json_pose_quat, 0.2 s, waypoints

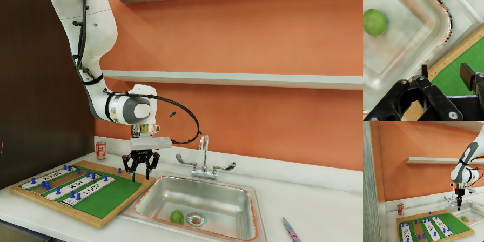R 486 -49 204, -1 3 -100, -71 70 2, 46. Camera -78 -368 532, 95 28 -16, 29 -96 5
{"arm": {"position": [0.486, -0.049, 0.204], "rotation": [0.003, -0.385, 0.923, 0.014], "gripper": 0.046}}

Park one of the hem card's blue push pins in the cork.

{"arm": {"position": [0.474, -0.015, 0.207], "rotation": [0.002, -0.396, 0.918, 0.001]}}
